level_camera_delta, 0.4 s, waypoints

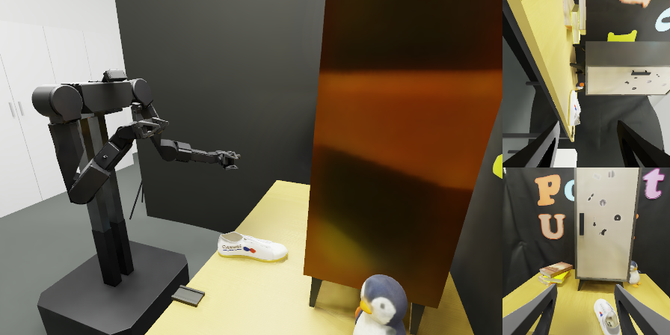R -352 215 1071, 94 -21 -26, -27 0 -96, 59. L -88 530 1524, 68 0 -73, 1 -100 1, 59. Base. Camera 653, 0 34 94, 100 0 0

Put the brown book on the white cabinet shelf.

R500500500501500501501 L500501499500500500501 B520504498
